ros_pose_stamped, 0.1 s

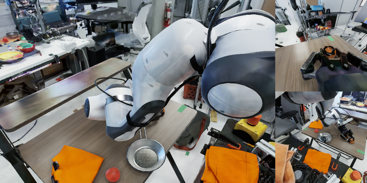R 616 -150 19, -30 -86 -42, -94 33 1, 59. Camera 271 405 562, 53 -63 -56, -77 -64 0
pose: {position: {x: 0.6155, y: -0.1504, z: 0.0190}, orientation: {x: 0.490, y: -0.686, z: 0.310, w: 0.439}}
gripper: {position: 0.0592}

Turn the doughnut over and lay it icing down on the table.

pose: {position: {x: 0.6155, y: -0.1505, z: 0.0190}, orientation: {x: 0.490, y: -0.687, z: 0.309, w: 0.439}}
gripper: {position: 0.0187}
